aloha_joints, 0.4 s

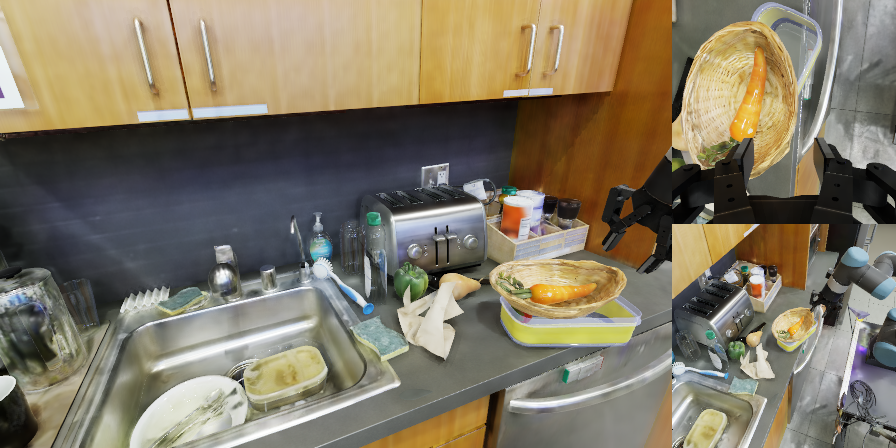R joints -191 -124 141 -126 -89 76, 334 78 237, 33 -5 -94, -94 -7 -32, 45. Camera 51 652 485, 89 -29 -35, -34 -94 -6
[-3.325, -2.164, 2.455, -2.199, -1.556, 1.330, 0.53]

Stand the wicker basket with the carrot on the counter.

[-3.078, -2.023, 2.603, -2.604, -1.735, 1.888, 0.53]
